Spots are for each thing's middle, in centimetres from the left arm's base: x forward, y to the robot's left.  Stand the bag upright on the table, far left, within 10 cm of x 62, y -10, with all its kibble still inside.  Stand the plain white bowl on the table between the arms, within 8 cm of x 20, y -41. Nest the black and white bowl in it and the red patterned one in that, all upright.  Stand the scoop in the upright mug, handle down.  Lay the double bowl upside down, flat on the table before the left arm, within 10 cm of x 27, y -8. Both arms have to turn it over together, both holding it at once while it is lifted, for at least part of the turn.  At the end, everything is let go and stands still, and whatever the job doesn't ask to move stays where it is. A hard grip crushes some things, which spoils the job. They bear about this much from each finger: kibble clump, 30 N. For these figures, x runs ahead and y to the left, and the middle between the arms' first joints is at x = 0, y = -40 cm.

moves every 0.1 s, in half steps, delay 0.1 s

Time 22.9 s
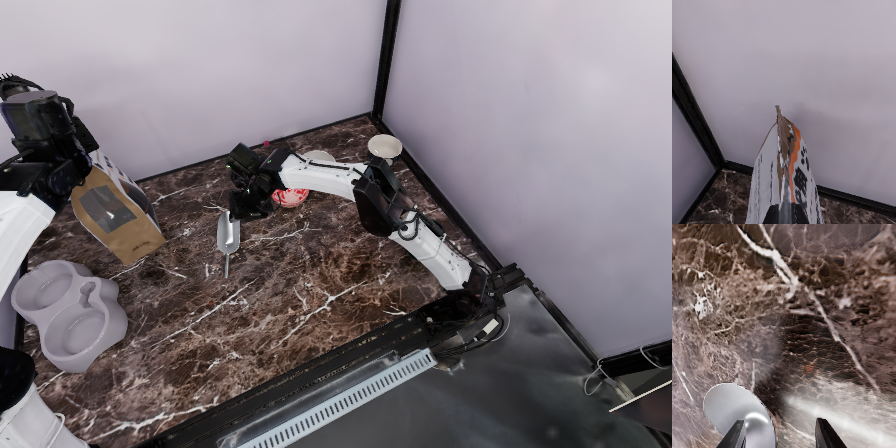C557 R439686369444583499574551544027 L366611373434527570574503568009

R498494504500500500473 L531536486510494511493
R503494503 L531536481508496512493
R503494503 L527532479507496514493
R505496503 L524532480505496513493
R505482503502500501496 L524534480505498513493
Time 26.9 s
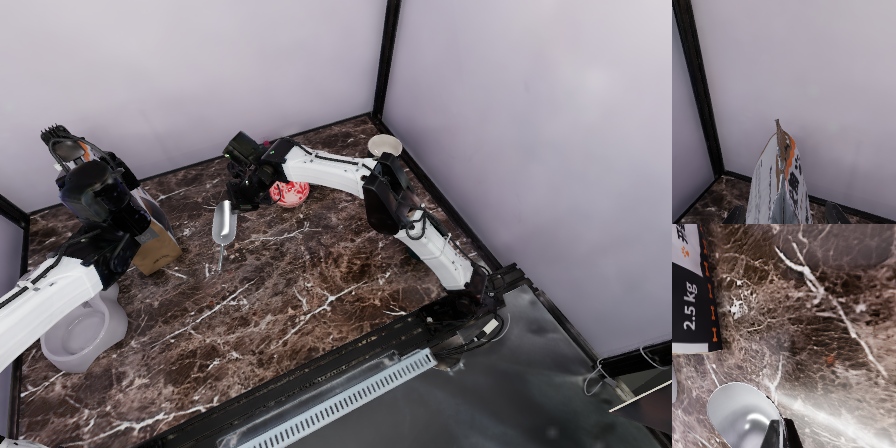C557 R439676369439579501571554546005 L385609355431501572572497569048

L497510497490498502500
L497502497
L495496496
L497492497
L497490497
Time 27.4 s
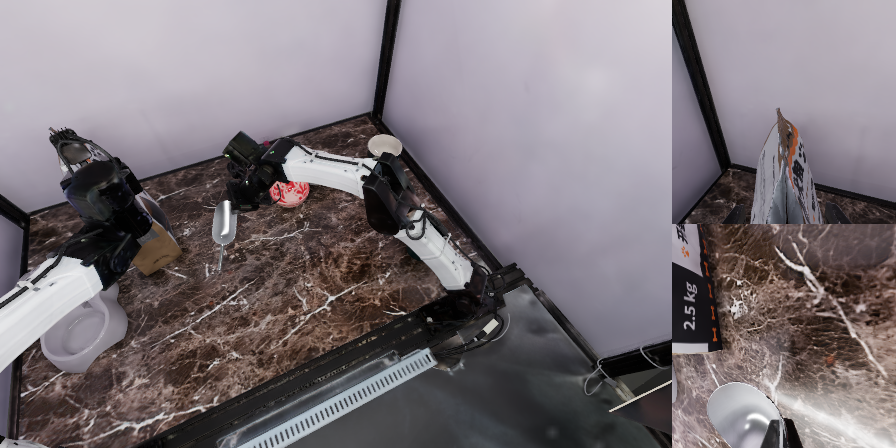C557 R439676369439579501571554546005 L385612355431504572572502569048

L496490498
L498490499
L498490499
L498490499
L498490499
L498490499
R522488501502502496496 L488482488498504499500
R544478500506502492496 L479474479494510499500
R583460496511502485496 L458466457480522500500
R615426493516502483496 L442460438472532498500
R645384496526502486496 L424486421451540502500
R663362500533502486496 L426526417432548504500
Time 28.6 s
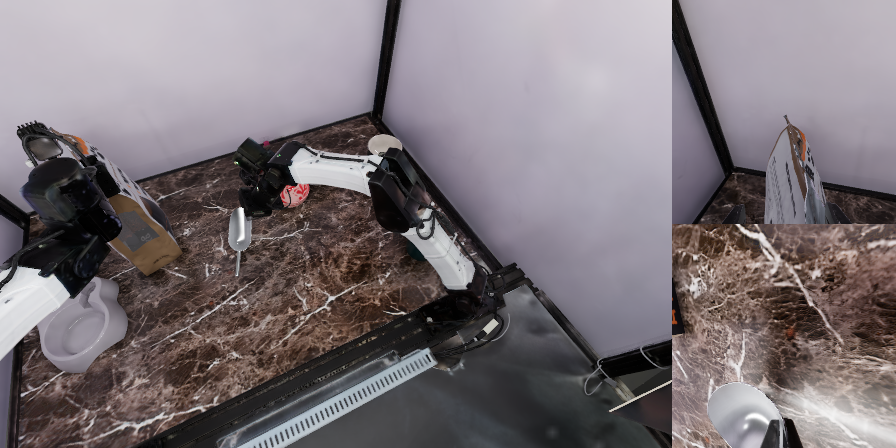C557 R453676368449586504577544547005 L377602347437509577578505563048

R676372500536502484496 L440590430410554509531
R682394496534504478496 L452632441397560512531
R688416494535504476496 L463656446393562513520
R691430491534506474496 L469660442395564513500
R694432490535506476496 L470654436400566511500
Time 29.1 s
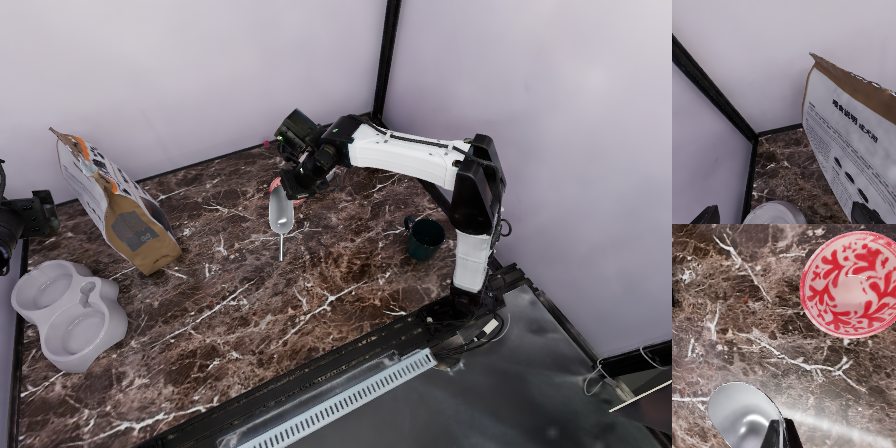C557 R484654367455586523580528552005 L361618333455546576588535532079

R694428490537506477496 L467650437405568509500
R695428488538506480496 L463658437404570507500
R696434486538508480496 L463664432405570505500
R696442485540508479496 L466662430408572499500
R697448483540510479496 L467656428411572497500
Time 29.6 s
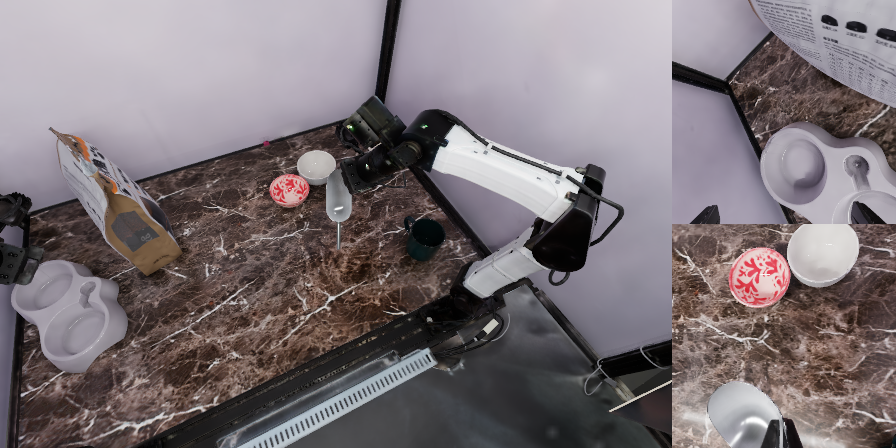C557 R518637366461580546584511553005 L349644320473581552588543480079

R696452485542514475496 L476644438423562491500
R696454486545518474496 L485634447434554485500
R680466486544520472496 L502608461453538483500
R668478485541522468496 L509584471466528482500
R634508487532520469496 L512548479480516486500
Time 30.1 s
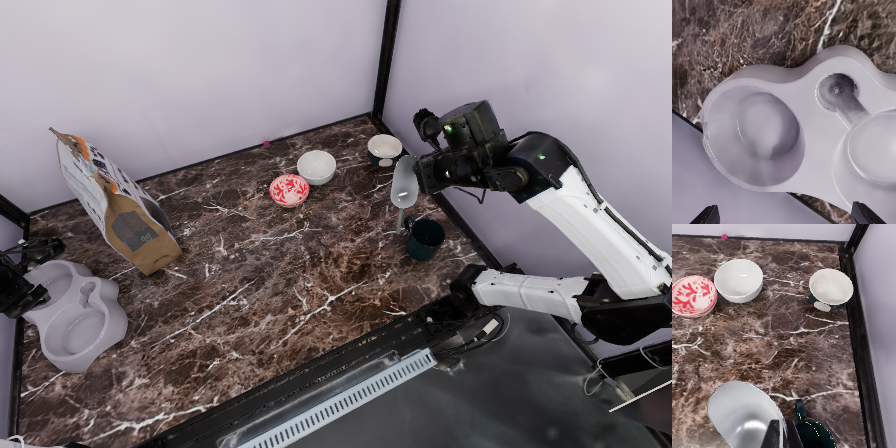C557 R553625363472563572591492542005 L344666313487596524579525444079

R606530489524518471496 L511528485488510488500
R564552494513512475496 L511518485492506490500
R535554501509506484496 L508516486493504490500
R514530508509502491496 L508518486492502490500
R506510511509502495496 L510518487492502490500
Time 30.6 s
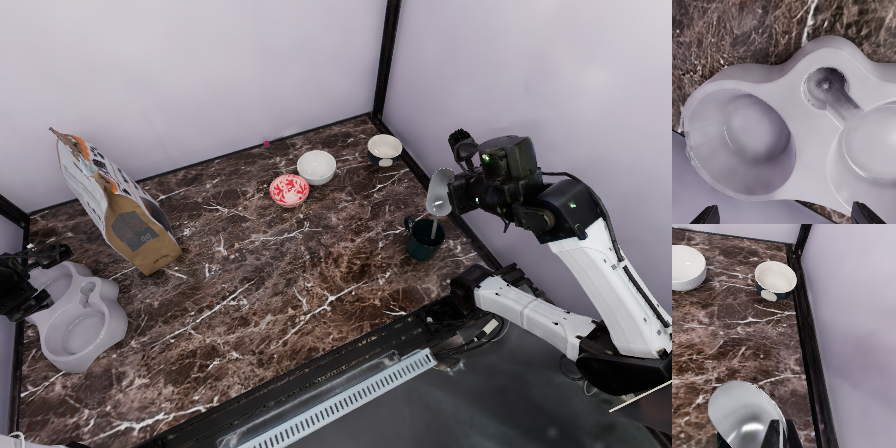C557 R567633359485559579591478534005 L345668312489597522577523440079

R501496512507502499496 L508516486493500490500
R501494512507502499496 L509512491494500493500
R502496510505504498496 L505504494
R503498508 L503502497
R504500506
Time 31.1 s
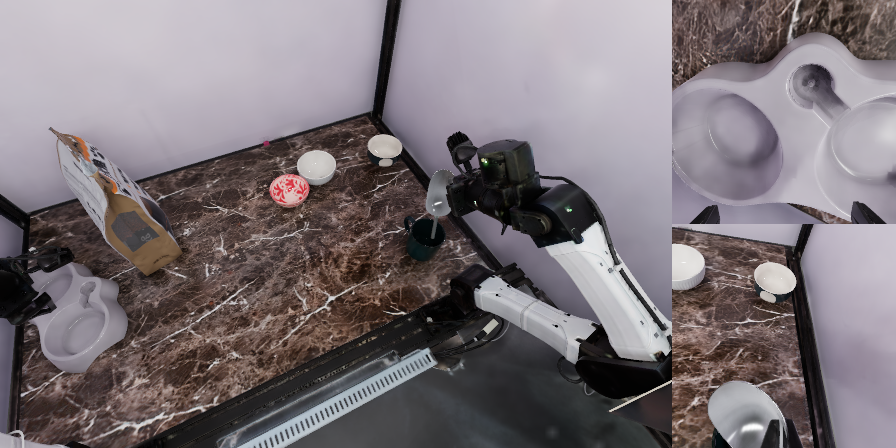C557 R567632360485557581591477533005 L346670310493598519577517439079

R502502505
hold
hold
hold
hold
